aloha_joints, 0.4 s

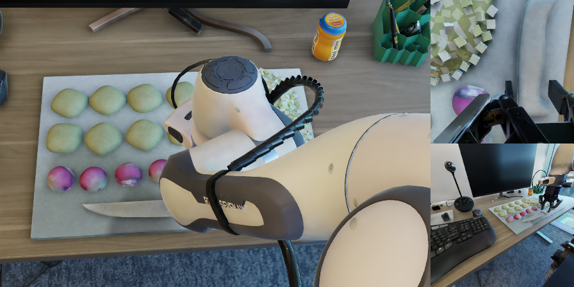R joints -51 45 43 -118 -53 142 -65, 563 -62 31, 0 0 -100, -100 -6 0, 46. Camera 152 -2 861, 54 -7 -84, -3 -100 6
[-0.895, 0.783, 0.749, -2.065, -0.921, 2.471, -1.142, 0.52]

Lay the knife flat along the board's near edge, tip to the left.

[-0.945, 0.708, 0.819, -2.093, -0.839, 2.426, -1.191, 0.67]
